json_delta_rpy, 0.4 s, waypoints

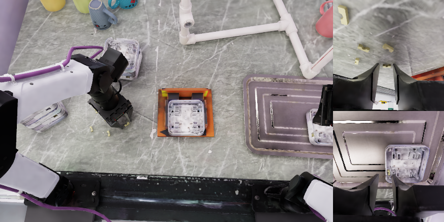R 206 -395 81, 38 -3 -93, -5 -100 1, 30. L 210 159 15, -3 -2 -100, 70 -71 -1, 30. Camera -2 7 706, 34 3 -94, 3 -100 -2

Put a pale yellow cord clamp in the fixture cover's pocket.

{"right": {"position": {"x": -0.5, "y": 0.3, "z": -0.6}, "rotation": {"roll": 0.1, "pitch": 0.1, "yaw": -0.1}}, "left": {"position": {"x": 0.7, "y": -0.9, "z": -0.5}, "rotation": {"roll": -0.1, "pitch": -0.3, "yaw": -0.6}, "grip": 0.33}}
